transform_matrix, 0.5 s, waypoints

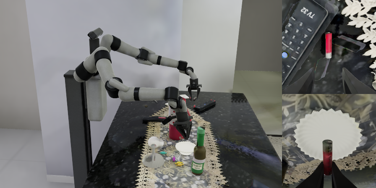R 528 -408 90, 24 -10 -97, 41 91 1, 9. L 608 222 60, 7 -17 -98, -99 8 -9, 36. Camera 438 -1755 800, -9 93 -34, 100 10 0
right matrix: -0.880 0.412 0.238 0.528 0.400 0.911 -0.099 -0.408 -0.258 0.008 -0.966 0.090; gripper: 0.009
left matrix: -0.095 -0.993 0.071 0.608 -0.981 0.082 -0.173 0.222 0.166 -0.086 -0.982 0.060; gripper: 0.036

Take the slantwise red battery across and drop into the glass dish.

right matrix: -0.885 0.401 0.236 0.546 0.386 0.916 -0.108 -0.399 -0.259 -0.005 -0.966 0.087; gripper: 0.005
left matrix: -0.099 -0.992 0.076 0.611 -0.980 0.084 -0.179 0.217 0.172 -0.093 -0.981 0.054
